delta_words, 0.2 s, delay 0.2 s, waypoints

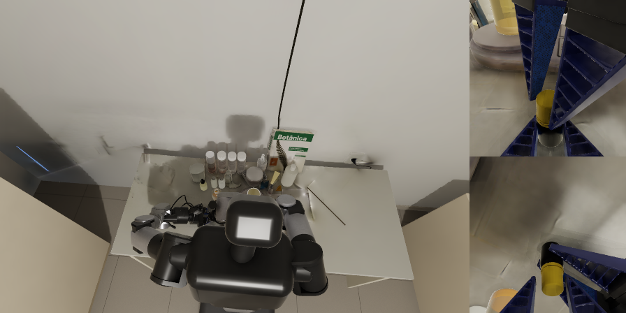R -79 1358 465, -12 98 17, -80 1 -59, 31. L -79 1388 464, 97 24 8, 8 0 -100, 25. Camera 1408, 1 86 52, 100 -1 0

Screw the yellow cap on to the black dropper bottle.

R left 1 near 1 ccw 41 close 1 L away 1 tipaway 0 close 25
